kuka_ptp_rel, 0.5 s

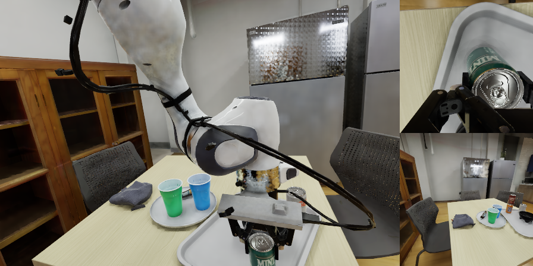R joints -23 22 -16 -137 16 158 -51, 366 -328 86, -1 0 -100, 7 100 0, 59. Camera -18 -347 464, 92 31 -23, 29 -95 -12

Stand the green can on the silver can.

PTP_REL {A1 2.76, A2 -6.01, A3 -3.55, A4 -0.59, A5 -4.14, A6 -5.42, A7 3.02}
GRIP(18.5)
